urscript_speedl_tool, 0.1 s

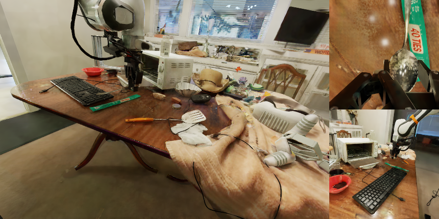R -128 216 622, -2 100 1, -60 -2 80, 44. Camera 294, 4 45 89, 100 -9 0

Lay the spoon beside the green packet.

speedl(in_tool([0.000, -0.052, 0.110, 0.01, 0.00, -0.46]), a=5)
rq_move(241)
